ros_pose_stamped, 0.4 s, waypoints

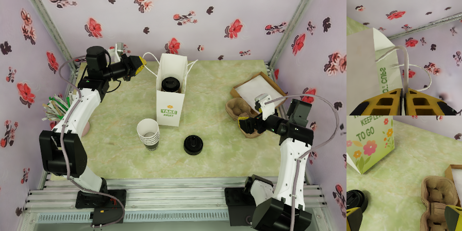R 261 -286 247, 70 48 -52, 56 -83 -1, 83. L 439 114 344, 52 -84 -17, -19 -31 93, 3. Camera -168 8 965, 51 0 -86, -2 -100 0
right_pose: {position: {x: 0.2606, y: -0.2863, z: 0.2469}, orientation: {x: -0.836, y: -0.252, z: -0.464, w: 0.149}}
right_gripper: {position: 0.0831}
left_pose: {position: {x: 0.4392, y: 0.1145, z: 0.3437}, orientation: {x: 0.761, y: 0.085, z: 0.275, w: 0.581}}
left_gripper: {position: 0.0033}

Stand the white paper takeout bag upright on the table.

right_gripper: {position: 0.0829}
left_pose: {position: {x: 0.4420, y: 0.1137, z: 0.3273}, orientation: {x: 0.756, y: 0.086, z: 0.271, w: 0.589}}
left_gripper: {position: 0.0000}
